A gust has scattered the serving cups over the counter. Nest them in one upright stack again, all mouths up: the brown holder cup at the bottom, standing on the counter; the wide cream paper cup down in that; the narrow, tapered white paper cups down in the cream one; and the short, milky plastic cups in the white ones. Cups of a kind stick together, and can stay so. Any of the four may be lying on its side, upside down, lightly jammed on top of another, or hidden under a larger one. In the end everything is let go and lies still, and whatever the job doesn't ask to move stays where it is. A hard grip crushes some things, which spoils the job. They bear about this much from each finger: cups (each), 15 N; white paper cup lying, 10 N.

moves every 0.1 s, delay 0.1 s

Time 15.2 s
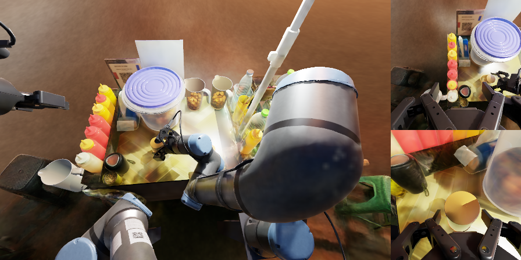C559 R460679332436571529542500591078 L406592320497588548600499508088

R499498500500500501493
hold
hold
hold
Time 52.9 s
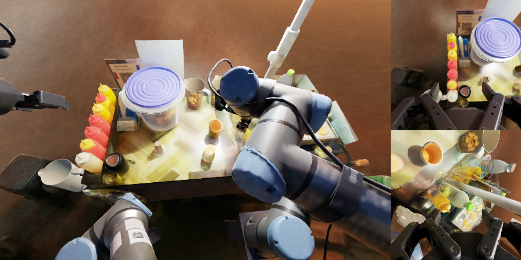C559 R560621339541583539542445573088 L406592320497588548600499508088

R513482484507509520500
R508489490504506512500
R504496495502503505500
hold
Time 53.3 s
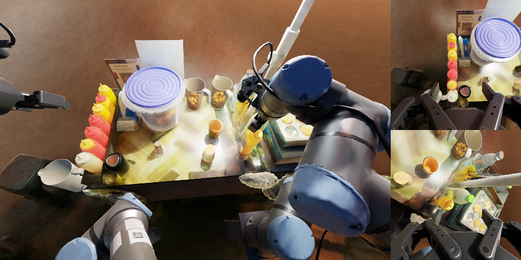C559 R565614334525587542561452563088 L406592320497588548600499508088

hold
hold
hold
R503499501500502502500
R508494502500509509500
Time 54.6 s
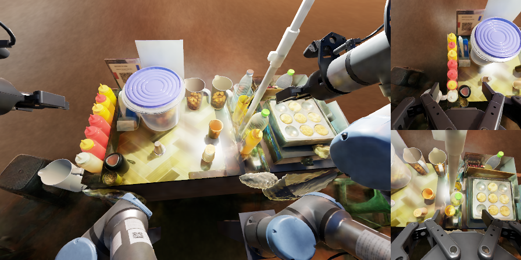C559 R581597337500590544599495512088 L406592320497588548600499508088

R502496501
hold
hold
hold
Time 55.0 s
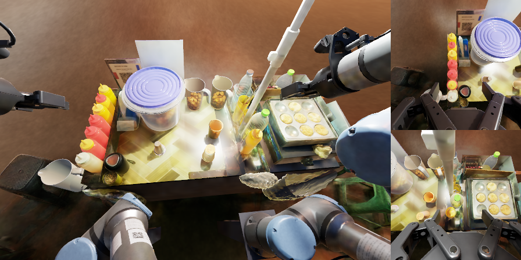C559 R582595338498589545600498509088 L406592320497588548600499508088

hold
L503502503500502500500
L513507512501507500500
L528515524502515499500
L546523533503522498500
L564530538504528498500
L582536537505533498500
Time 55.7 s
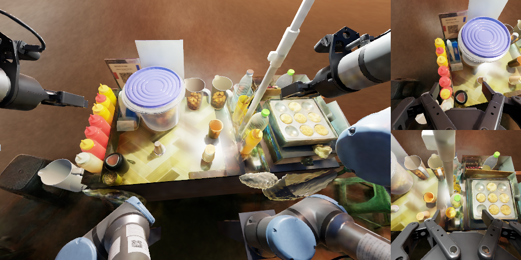C559 R582595338498589545600498509088 L417598329508586550599498487088

L598541531505537497500
L609543520505538496500
L617545506505538496500
L618544491505537496500
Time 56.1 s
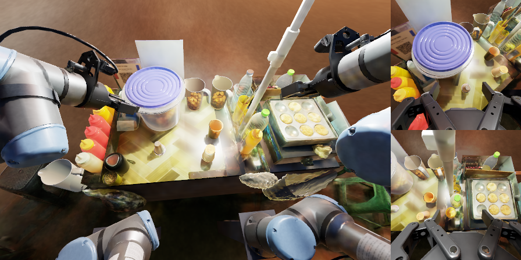C559 R582595338498589545600498509088 L453613340534582546583497444088

L612542477505535496500
L599536468504531496500
L583531464503526496500
L563523468502520497500
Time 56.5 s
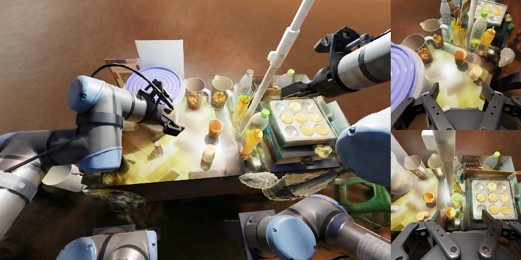C559 R582595338498589545600498509088 L493627332555577531552498414088

L538515478501513498500
L516507490500506499500
L504502497
hold
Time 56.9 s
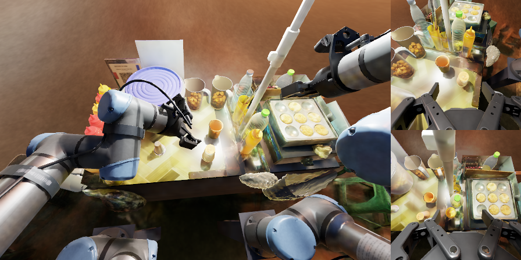C559 R582595338498589545600498509088 L506632325561575523538498408088

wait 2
L504508502501502500500
L513527505501507499500
L525553507502513498500
L533572504502518496500
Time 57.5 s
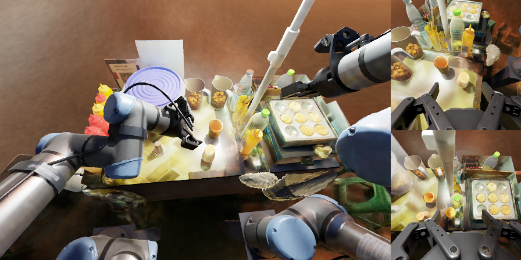C559 R582595338498589545600498509088 L509638326563575521533498406088

L535578497502519496500
L530569490502517496500
L520548489501511498500
L509523494501505499500
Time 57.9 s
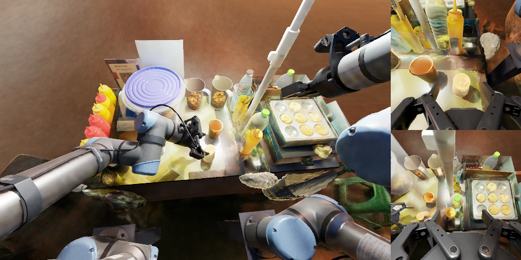C559 R582595338498589545600498509088 L521664325570571508512500401088

L502506498
hold
hold
hold
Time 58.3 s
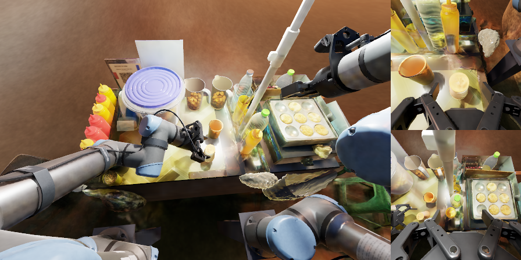C559 R582595338498589545600498509088 L522667324570571507509500400088

hold
L501505500
L502509501
L502509501
L501509500
L501509500
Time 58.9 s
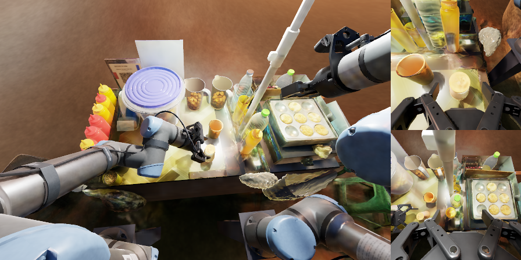C559 R582595338498589545600498509088 L522670324570571507509501400088

L501510500
L502509500
L501509500
L502509500
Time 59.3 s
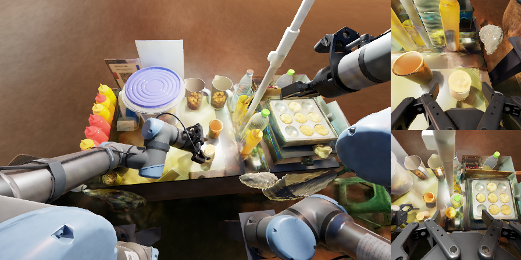C559 R582595338498589545600498509088 L523673324570571507509501400088

L501507500
L501507500
L500506500
L501506500
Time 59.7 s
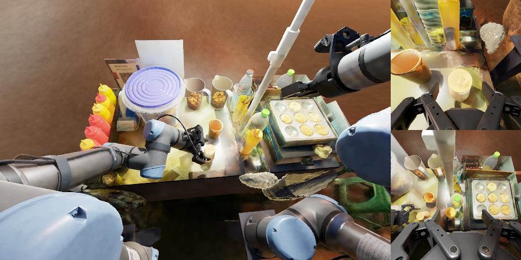C559 R582595338498589545600498509088 L523675325570571507509501400088

L501505500
L501505500
L500505500
L500504500
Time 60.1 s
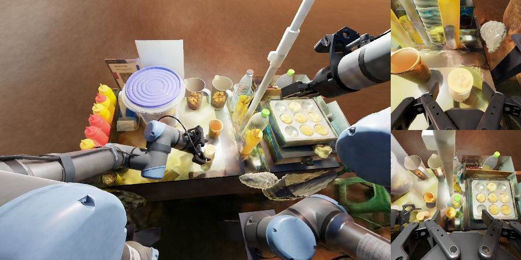C559 R582595338498589545600498509088 L524677325570571507509501400088

L500504500
L501503500
L501503500
L501503500
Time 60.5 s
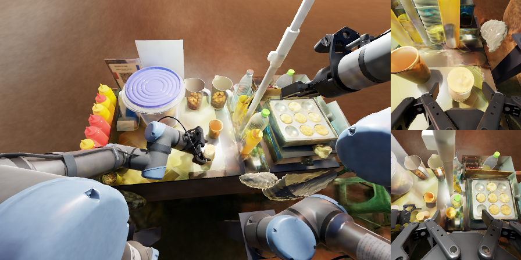C559 R582595338498589545600498509088 L524678325570571507509501400088

L500504500
L500504500
L500504500
L500503500
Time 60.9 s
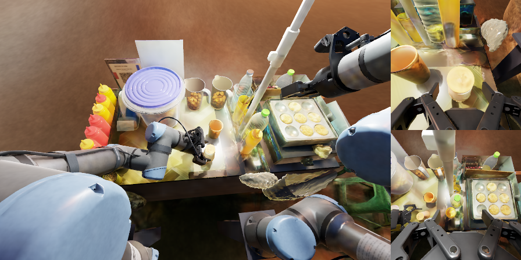C559 R582595338498589545600498509088 L524679325570571507509501400088

L501503500
L501503500
L501503500
L500502500
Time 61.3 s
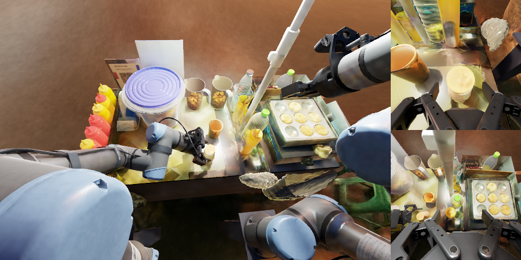C559 R582595338498589545600498509088 L524680325570571507509500400088

hold
hold
hold
L500501500499500500466
L500501500499500500466
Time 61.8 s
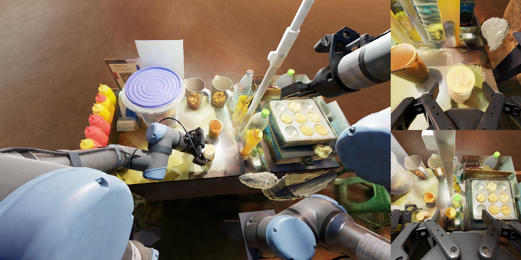C559 R582595338498589545600498509088 L524680325570571507509500400087

L500500500500500500467
L500499501501500500483
hold
hold
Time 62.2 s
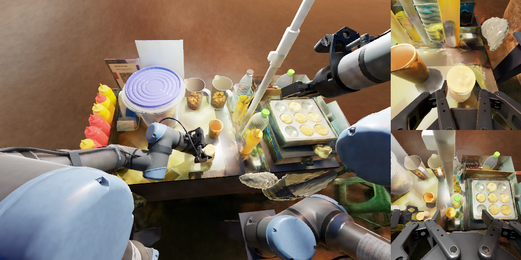C559 R582595338498589545600498509088 L524680325570571507509500400054

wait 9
L500495500
L500489500
L500484500
L500483501
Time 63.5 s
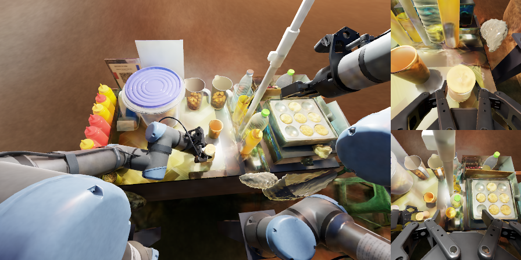C559 R582595338498589545600498509088 L524678324570571507509500400054

L500484501
L500484501
L500484501
L500483501
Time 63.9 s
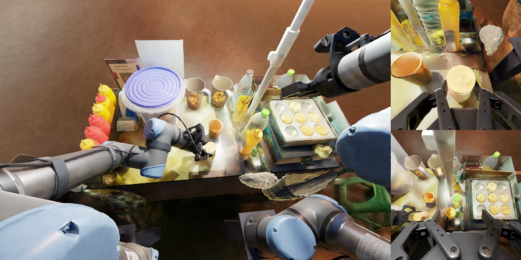C559 R582595338498589545600498509088 L524672324570571506509500400054

L500483501
L500483501
L500490501
L500496501
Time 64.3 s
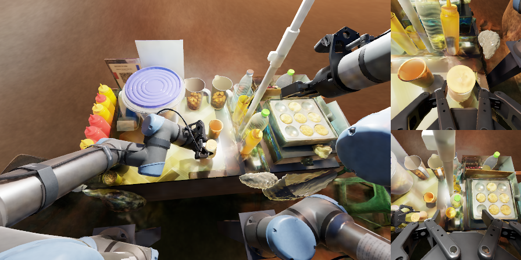C559 R582595338498589545600498509088 L524666324570571507509500400054

hold
hold
L494498500499500508500
L488496500498500516500
L485494499498500522500
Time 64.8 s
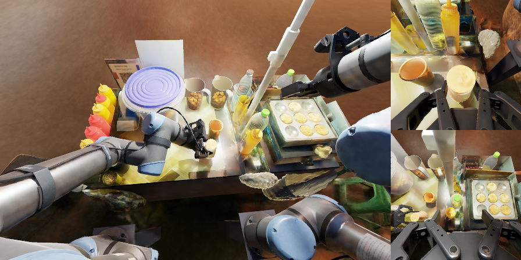C559 R582595338498589545600498509088 L523666324566575506509500400054

L484495499498500522500
L485496498498500522500
L485497499498500522500
L486500498498500522500
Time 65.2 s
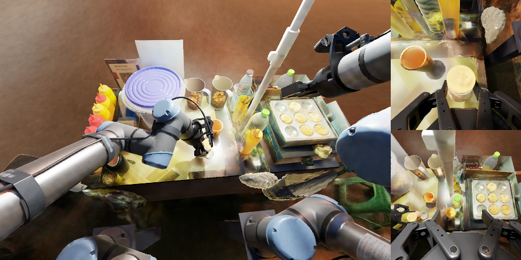C559 R582595338498589545600498509088 L517664324542591503509499400054

L486501499499500522500
L486505498498500521500
L487507499498500521500
L487510499498500521500
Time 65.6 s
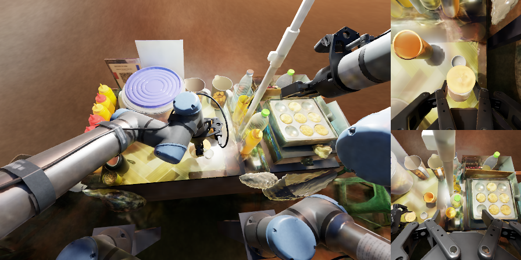C559 R582595338498589545600498509088 L512665323516599501509500400054

L488511499498500521500
L488512499498500520500
L488512499498500520500
L488511499499500521500
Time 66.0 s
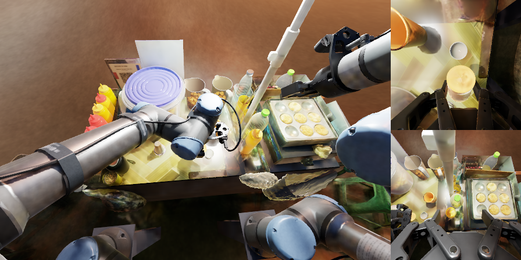C559 R582595338498589545600498509088 L507669323489599498509499400054

L489511498499500520500
L493507499499500513500
L493507499499500512500
L493506500499499512500
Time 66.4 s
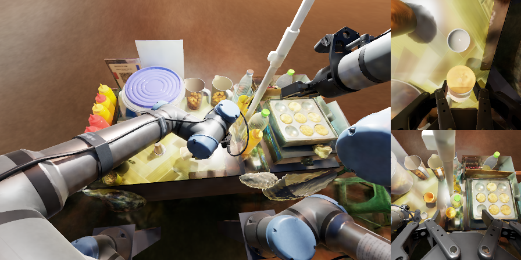C559 R582595338498589545600498509088 L503672322468595497509500400054

L493507499499500514500
L493506499498500512500
L494506499499500511500
L494506500499499511500
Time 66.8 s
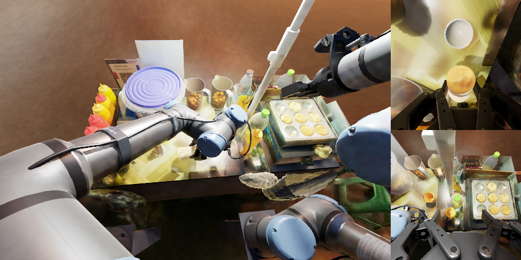C559 R582595338498589545600498509088 L500674322453588495509499400054

L495506500499500510500
L495505499499500509500
L496504499499500508500
L496504499500500507500
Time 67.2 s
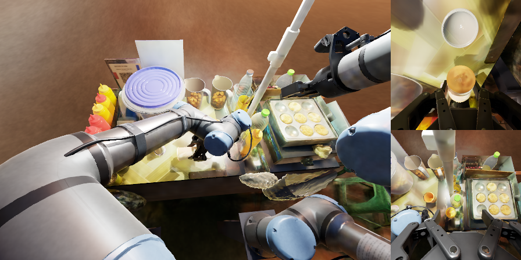C559 R582595338498589545600498509088 L498676322442582494509499400054

L497504500499500506500
L496504500500500506500
L497503500499500506500
L498502500500500505500
